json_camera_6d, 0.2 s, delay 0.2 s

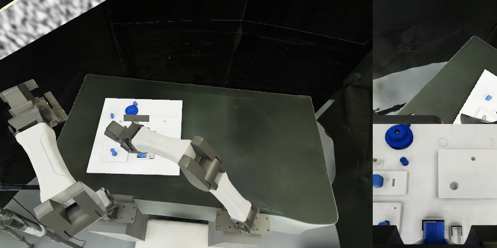R -187 105 920, -1 -2 100, 100 3 1, 28. L -470 -4 762, -46 -16 88, 80 -51 32, 72. Camera 899, 3 -51 -86
{"right": {"position": [-0.187, 0.105, 0.920], "rotation": [0.026, -0.999, -0.024, 1.000, 0.026, 0.007], "gripper": 0.028}, "left": {"position": [-0.470, -0.004, 0.762], "rotation": [-0.397, -0.843, -0.363, 0.797, -0.513, 0.320], "gripper": 0.072}}

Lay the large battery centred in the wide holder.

{"right": {"position": [-0.188, 0.101, 0.916], "rotation": [0.024, -0.992, -0.124, 1.000, 0.021, 0.022], "gripper": 0.018}, "left": {"position": [-0.470, -0.004, 0.762], "rotation": [-0.398, -0.843, -0.364, 0.796, -0.514, 0.320], "gripper": 0.074}}
